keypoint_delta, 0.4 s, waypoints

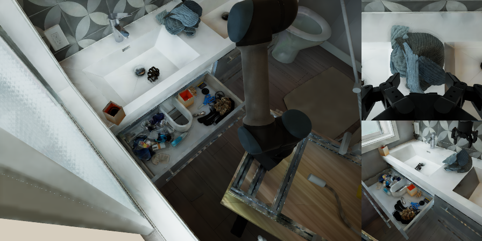R 66 798 1139, -17 97 19, 75 0 66, 85. Camera 983, 2 89 45, 100 -2 0

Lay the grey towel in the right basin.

R497579497500500501500500501
